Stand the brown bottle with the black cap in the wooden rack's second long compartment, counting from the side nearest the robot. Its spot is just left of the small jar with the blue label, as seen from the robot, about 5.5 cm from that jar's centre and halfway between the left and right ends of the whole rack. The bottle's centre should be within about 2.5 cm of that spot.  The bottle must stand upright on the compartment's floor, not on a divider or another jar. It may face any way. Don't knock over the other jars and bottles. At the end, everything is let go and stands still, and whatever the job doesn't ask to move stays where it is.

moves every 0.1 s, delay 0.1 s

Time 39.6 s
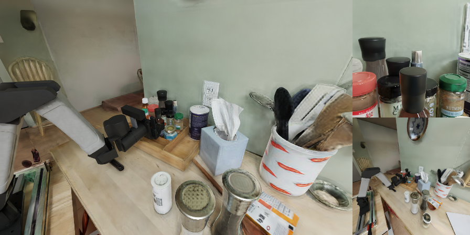C529 R479582389556490583583502444049

R476442461485500508500
R475447460481499510500
R474470463476499517500
R476486465472499522500
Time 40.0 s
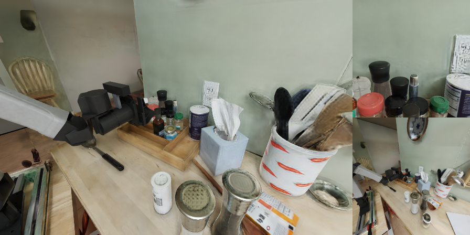C529 R472559378557499582582498443049

R480506475478499521500
R483518482484498517500
R486526489490498513500
R490519493494498508500
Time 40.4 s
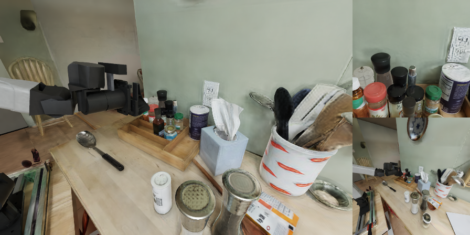C529 R468555372555521581583499444049

R496506495497499503500
R498500496
R500498497
R500495499
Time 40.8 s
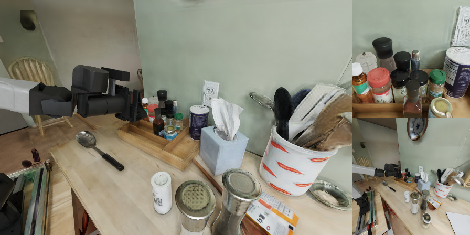C529 R466559371553528580583502444049

R501493500
R501493501
R501493501
R501493500
R501493500
R501493500
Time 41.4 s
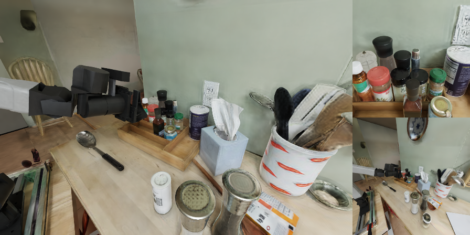C529 R466560370553528580583502445049

R501495500
R500496500
hold
hold
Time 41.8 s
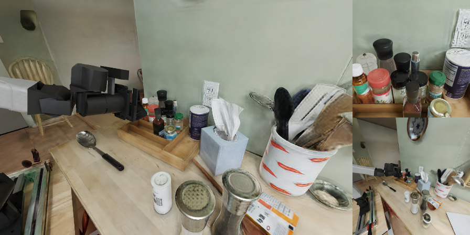C529 R466558370553527580583501445049

hold
hold
hold
hold
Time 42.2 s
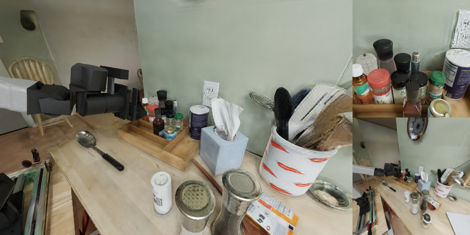C529 R466558370553527580583501445049

hold
hold
hold
hold
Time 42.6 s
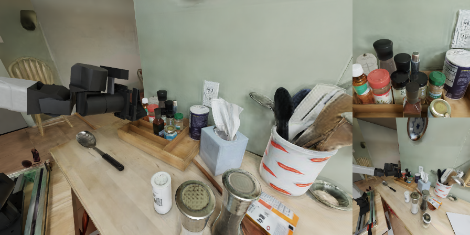C529 R466558370553527580583501445049

hold
hold
hold
hold
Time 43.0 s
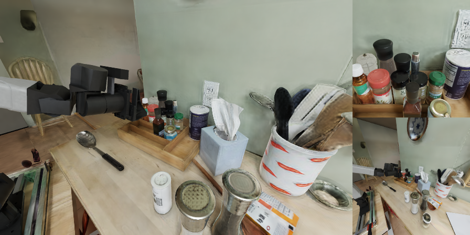C529 R466558370553527580583501445049

done
